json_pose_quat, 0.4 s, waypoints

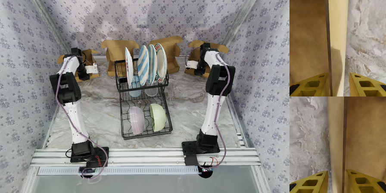R 507 -408 38, 23 -10 -97, 91 -34 25, 18. L 526 392 34, 24 8 -97, -93 -26 -25, 20. Camera -141 9 852, 50 -3 -86, -6 -100 -1
{"right": {"position": [0.507, -0.408, 0.038], "rotation": [0.108, 0.815, 0.565, 0.067], "gripper": 0.018}, "left": {"position": [0.526, 0.392, 0.034], "rotation": [0.105, -0.791, 0.598, -0.073], "gripper": 0.020}}

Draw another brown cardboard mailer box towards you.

{"right": {"rotation": [0.107, 0.815, 0.565, 0.066]}, "left": {"position": [0.531, 0.393, 0.037], "rotation": [0.113, -0.788, 0.600, -0.079], "gripper": 0.019}}
